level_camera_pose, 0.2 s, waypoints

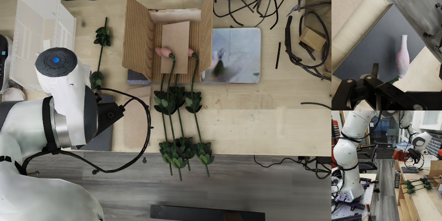R -359 750 59, -29 92 -25, -69 -38 -61, 88. Camera 865, -15 98 12, 99 15 0
R410688265471592475431462439088

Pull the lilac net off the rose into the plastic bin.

hold
